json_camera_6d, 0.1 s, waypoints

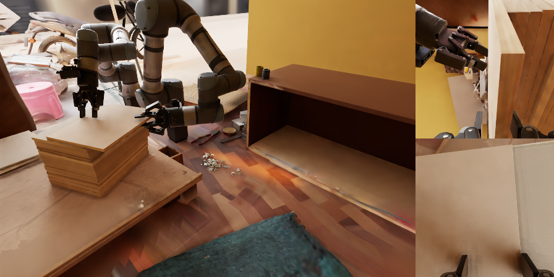R -462 -87 952, 0 100 2, -92 0 39, 61. L -262 -68 932, -99 11 -12, 3 87 50, 34. Camera 614, -3 -87 -49
{"right": {"position": [-0.462, -0.087, 0.952], "rotation": [-0.395, 0.022, -0.918, -0.919, -0.004, 0.395], "gripper": 0.061}, "left": {"position": [-0.262, -0.068, 0.932], "rotation": [-0.158, -0.484, 0.860, 0.033, 0.868, 0.495], "gripper": 0.034}}

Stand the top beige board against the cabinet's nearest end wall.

{"right": {"position": [-0.468, -0.091, 0.951], "rotation": [-0.395, 0.023, -0.918, -0.919, -0.001, 0.395], "gripper": 0.060}, "left": {"position": [-0.262, -0.068, 0.933], "rotation": [-0.161, -0.494, 0.854, 0.039, 0.862, 0.506], "gripper": 0.000}}
